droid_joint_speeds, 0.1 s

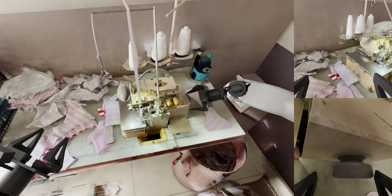R joints -50 -69 72 97 -20 10 36, 587 -244 57, 33 72 -61, 87 1 49, 81. L joints -32 16 28 -139 29 22 35, 402 290 232, 87 -49 0, -49 -87 0, 89. Torso joints -415. Base. Head -10 50. Camera 169 52 622, 64 -11 -76, -18 -98 0

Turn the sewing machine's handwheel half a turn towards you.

[-0.33, 0.35, 0.00, -0.53, -0.73, -0.72, 1.30, 0.10, 0.00, 0.00, 0.00, 0.00, 0.00, 0.00, 0.00, 0.02, 0.000, 0.000, 0.000, 0.00, 0.00, 0.00]
